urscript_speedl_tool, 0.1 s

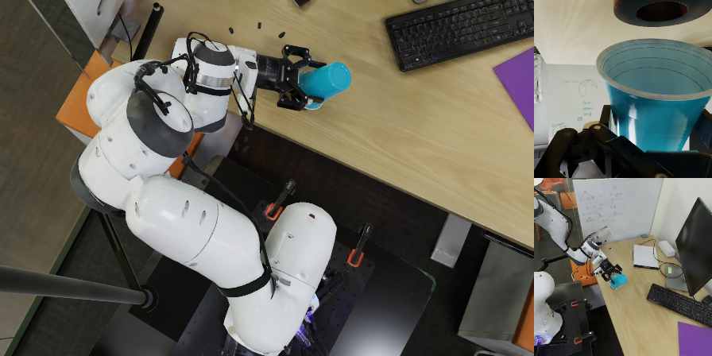R 128 1292 511, 96 27 -8, 9 0 100, 79. Camera 2156, 0 98 22, 100 0 0

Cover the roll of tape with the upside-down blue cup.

speedl(in_tool([0.050, -0.003, 0.010, 0.00, 0.00, 0.00]), a=5)
rq_move(25)
